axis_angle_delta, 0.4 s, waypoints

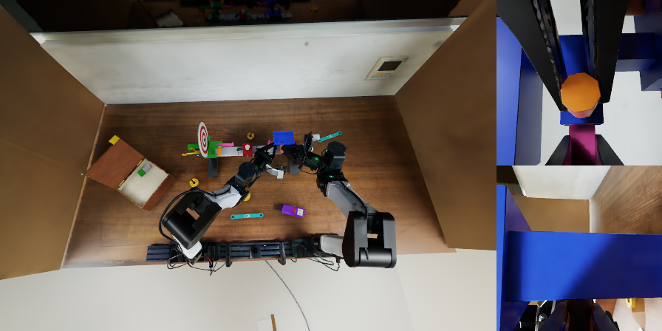R 362 -122 208, 50 85 -16, -2 -17 -99, 13. L 381 -84 206, 77 -63 1, 1 0 -100, 13. Camera 40 22 909, 35 0 -94, -3 -100 -1

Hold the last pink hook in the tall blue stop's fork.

right position: 0.3 0.1 0.0; rotation: 0.47 0.40 0.79 0.5; gripper: 0.0
left position: 0.0 0.0 0.0; rotation: -0.42 0.17 -0.89 0.3; gripper: 0.0
